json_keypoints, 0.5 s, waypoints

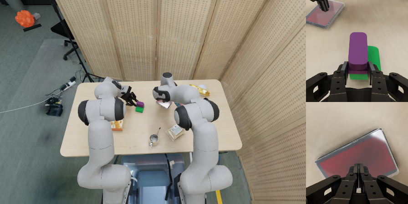R 650 -74 34, -2 0 -100, -86 -50 2, 1. L 597 165 66, -16 -69 -70, -98 22 0, 30. Camera -91 18 1186, 53 0 -85, 2 -100 1
{"right": {"points": [652.5, -73.8, 153.9, 658.9, -68.6, 33.7, 640.4, -79.4, 34.2]}, "left": {"points": [616.0, 247.7, 150.0, 572.7, 170.2, 65.6, 621.2, 159.2, 65.5]}}

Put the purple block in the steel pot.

{"right": {"points": [645.4, -72.5, 142.9, 653.4, -68.2, 22.9, 635.7, -77.6, 23.0]}, "left": {"points": [606.0, 247.7, 219.8, 577.2, 166.7, 135.5, 596.7, 162.2, 135.5]}}
